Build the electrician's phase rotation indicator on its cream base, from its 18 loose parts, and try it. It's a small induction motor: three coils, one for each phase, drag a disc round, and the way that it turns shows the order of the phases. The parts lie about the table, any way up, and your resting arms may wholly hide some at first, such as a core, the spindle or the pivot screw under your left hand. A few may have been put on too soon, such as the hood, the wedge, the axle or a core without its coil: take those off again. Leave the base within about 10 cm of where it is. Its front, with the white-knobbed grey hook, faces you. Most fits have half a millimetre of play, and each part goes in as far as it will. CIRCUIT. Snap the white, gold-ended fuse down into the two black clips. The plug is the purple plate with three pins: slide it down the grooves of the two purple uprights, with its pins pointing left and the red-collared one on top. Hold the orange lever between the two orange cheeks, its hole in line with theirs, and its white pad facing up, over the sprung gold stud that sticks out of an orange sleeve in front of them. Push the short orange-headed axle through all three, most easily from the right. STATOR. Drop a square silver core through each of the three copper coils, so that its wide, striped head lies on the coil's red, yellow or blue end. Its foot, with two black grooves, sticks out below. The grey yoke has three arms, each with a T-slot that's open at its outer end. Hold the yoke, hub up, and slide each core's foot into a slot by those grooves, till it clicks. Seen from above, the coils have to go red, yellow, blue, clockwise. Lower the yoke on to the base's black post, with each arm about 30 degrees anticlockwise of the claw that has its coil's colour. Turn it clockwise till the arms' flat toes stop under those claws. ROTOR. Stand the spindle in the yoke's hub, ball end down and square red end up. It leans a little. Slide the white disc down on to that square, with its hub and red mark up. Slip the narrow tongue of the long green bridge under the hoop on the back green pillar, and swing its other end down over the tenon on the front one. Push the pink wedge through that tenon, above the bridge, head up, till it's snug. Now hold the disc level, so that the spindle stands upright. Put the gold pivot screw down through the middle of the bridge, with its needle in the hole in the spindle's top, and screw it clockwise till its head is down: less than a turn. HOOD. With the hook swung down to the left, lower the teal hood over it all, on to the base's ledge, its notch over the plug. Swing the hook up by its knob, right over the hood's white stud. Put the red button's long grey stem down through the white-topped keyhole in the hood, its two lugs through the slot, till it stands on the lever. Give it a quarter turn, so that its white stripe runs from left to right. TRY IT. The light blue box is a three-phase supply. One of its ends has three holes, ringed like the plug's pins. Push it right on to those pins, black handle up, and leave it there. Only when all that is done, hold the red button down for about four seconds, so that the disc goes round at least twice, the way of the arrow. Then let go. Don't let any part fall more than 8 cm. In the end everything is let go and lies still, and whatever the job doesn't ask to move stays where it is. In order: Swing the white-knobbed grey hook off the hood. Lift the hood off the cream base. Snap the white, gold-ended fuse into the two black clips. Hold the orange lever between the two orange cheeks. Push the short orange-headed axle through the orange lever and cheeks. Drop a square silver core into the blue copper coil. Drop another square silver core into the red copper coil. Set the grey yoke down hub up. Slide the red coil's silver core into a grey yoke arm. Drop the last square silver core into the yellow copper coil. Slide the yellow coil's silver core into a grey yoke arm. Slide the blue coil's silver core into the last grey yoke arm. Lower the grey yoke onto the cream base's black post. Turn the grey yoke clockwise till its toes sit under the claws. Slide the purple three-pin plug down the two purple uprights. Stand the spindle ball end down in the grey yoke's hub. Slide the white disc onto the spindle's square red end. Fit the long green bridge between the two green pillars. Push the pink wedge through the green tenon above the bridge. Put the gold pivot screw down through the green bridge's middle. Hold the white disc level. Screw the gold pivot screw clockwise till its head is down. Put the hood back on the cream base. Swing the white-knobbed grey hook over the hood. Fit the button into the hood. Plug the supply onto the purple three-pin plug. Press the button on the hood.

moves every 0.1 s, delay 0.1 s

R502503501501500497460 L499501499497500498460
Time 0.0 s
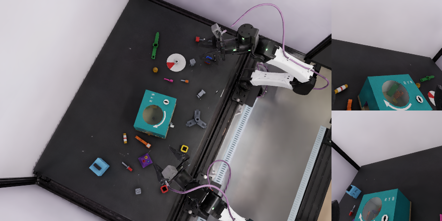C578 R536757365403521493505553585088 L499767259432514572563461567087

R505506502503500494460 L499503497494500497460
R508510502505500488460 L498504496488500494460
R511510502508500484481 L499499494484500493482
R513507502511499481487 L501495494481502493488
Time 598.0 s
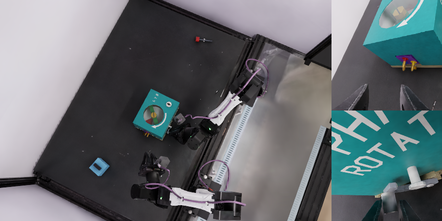C578 R508836291419558507550562560013 L484806264482537591578562490027

R501495503495501500500
R501496503497501500500
R501496502
R500496502
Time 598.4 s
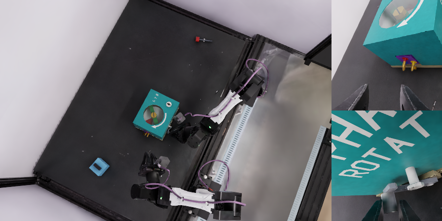C578 R508836291420559504551565556013 L484806264482537591578562490027

R500496502
R500497502
R500497502
R500496502500501502500
R501496503499501502500
R501496503498500503500
R500496503497500504500
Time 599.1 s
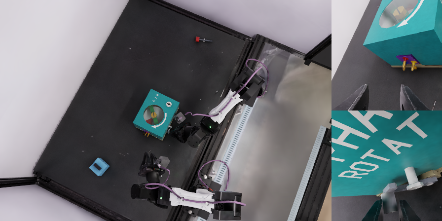C578 R509836291420559503551566555013 L484806264482537591578562490027

R499496502497501504500
R498496502496501504500
R498496502496501504500
R498496502496501505500
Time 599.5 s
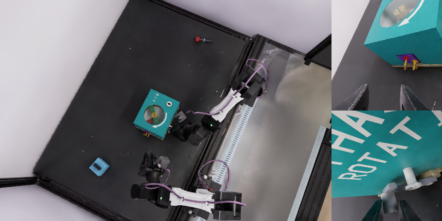C578 R510835292419558501550568553013 L484806264482537591578562490027

R497496502496501505500
R497496502496501505500
R497496502496501505500
R497496502496501505500
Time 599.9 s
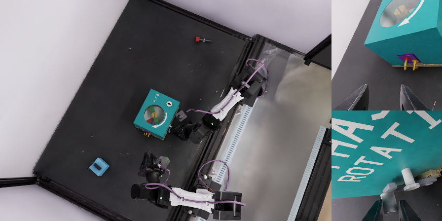C578 R510835292417556498548572549013 L484806264482537591578562490027

R497496502496501505500
R497496502496501505500
R497496502497501504500
R497496502497501504500
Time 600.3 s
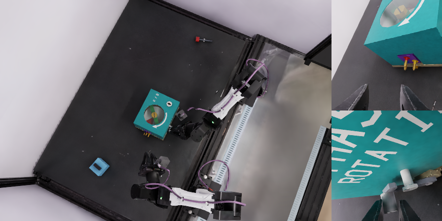C578 R510835292416555496547575547013 L484806264482537591578562490027

R497496502497501504500
R497496502497501504500
R497496502498501504500
R497497502498501504500
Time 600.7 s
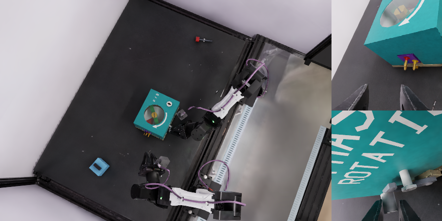C578 R510834293416554495546577544013 L484806264482537591578562490027

R497497502498501504500
R497497502498501504500
R497497502498501504500
R497497502498501503500
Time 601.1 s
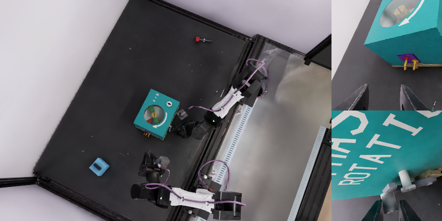C578 R510834293415552494545579543013 L484806264482537591578562490027

R497497502498501503500
R498497501498501503500
R498497501498501503500
R498497502498501503500
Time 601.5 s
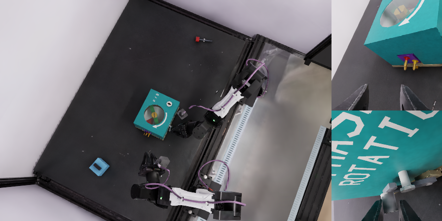C578 R510834293414551493544580541013 L484806264482537591578562490027

R498497501497501502500
R498497501497500502500
R498497501497500502500
R498497501497500502500
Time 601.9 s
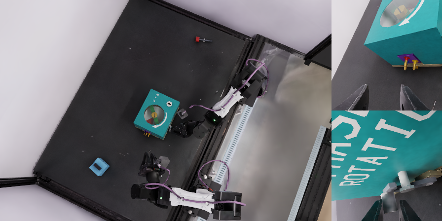C578 R510834293413549492543581540013 L484806264482537591578562490027

R498498501497500502500
R498498501497500502500
R498498501497500502500
R498498501497500502500
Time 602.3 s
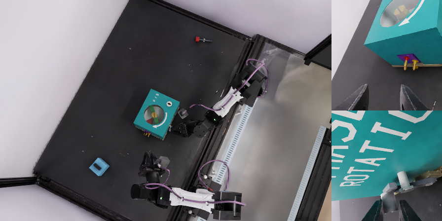C578 R510834293413548491541583538013 L484806264482537591578562490027

R498498501497500502500
R498498501497500501500
R498498501497500501500
R500500500500500500500
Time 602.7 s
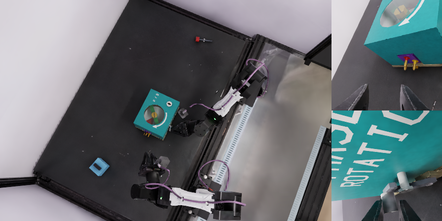C578 R511834294412547490540584537013 L484806264482537591578562490027

hold
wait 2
R502503499499499499500
R504505498498498499500
R506507498497497499500
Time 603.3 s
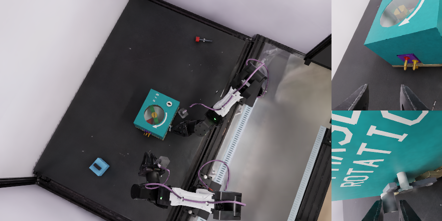C578 R511834294412546490540584536013 L484806264482537591578562490027

R507509499497497499500
R507509501497498499500
R507509502
R506508504498499499500
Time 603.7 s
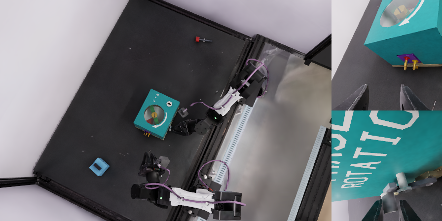C578 R511833294411544487538587532013 L484806264482537591578562490027

R506508505499500499500
R505507505499501499500
R504506506500501499500
R503505504500501499500
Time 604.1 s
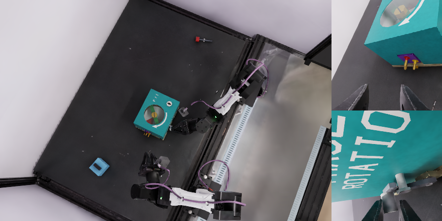C578 R511833294411542486537588530013 L484806264482537591578562490027

R503504503500501500500
R502504501
R502503499500500499500
R502503499
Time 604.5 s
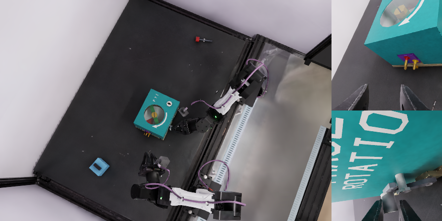C578 R511833294410542485537588528013 L484806264482537591578562490027

R502503499
R502503499
R502503499
R502503499
R502503499
R502503499
R502503499
R502503500
R502503500
R502503500
R502503500
R502503500
R502503500
R502503500
R501503500
R501503500
R501503500
R501503500
R501502500
R501502500
R501503500
R501502500
R501502500
R501502500
R501500501499500501500
R500498501497500502500
R500497503495500503500
R501497504493500505500
R500496504492500505500
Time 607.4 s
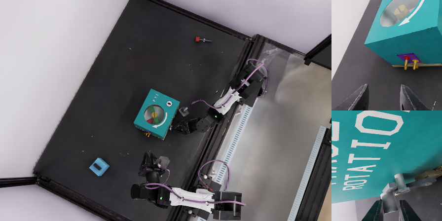C578 R511833295410541485536590525013 L484806264482537591578562490027

R499496505492500506500
R499496504493500506500
R498496505493500506500
R498497505494499505500
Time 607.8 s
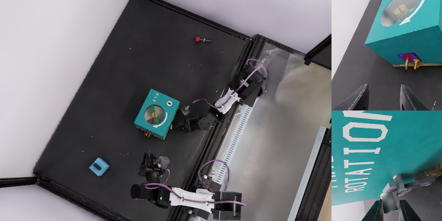C578 R512833296408536484533593518013 L484806264482537591578562490027

R498497505495499504500
R498498503497498503500
R498498501497498502500
R497498499498498501500
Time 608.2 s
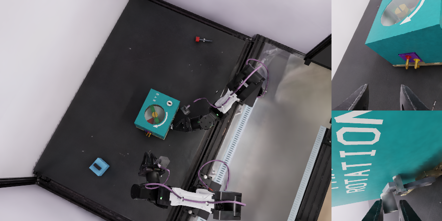C578 R512833296408534483531594516013 L484806264482537591578562490027

R497499498498497501500
R497499498498497501500
R497498498498497501500
R497498498498497501500
R497498498498497501500
R497499498498497501500
R497498498
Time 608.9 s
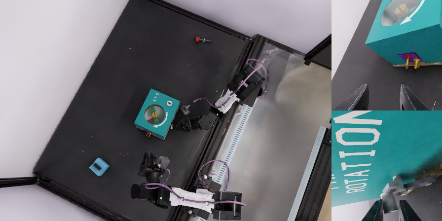C578 R512833296408534482531594515013 L484806264482537591578562490027

R497498498
R497498498
R498498498
R498498498
